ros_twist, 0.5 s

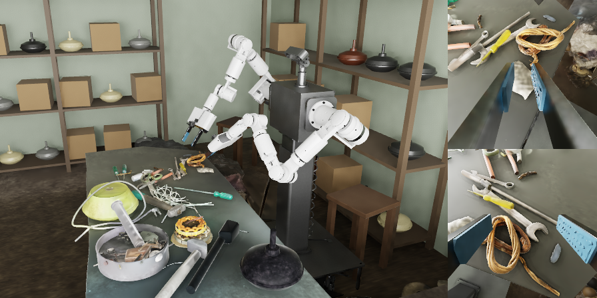R 500 -250 115, 58 17 -80, 33 -94 4, 80. L 443 -79 98, 36 -63 -69, -86 -50 1, 20. Camera 1035 1737 821, -32 -88 -34, -94 34 0

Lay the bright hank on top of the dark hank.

finished: true
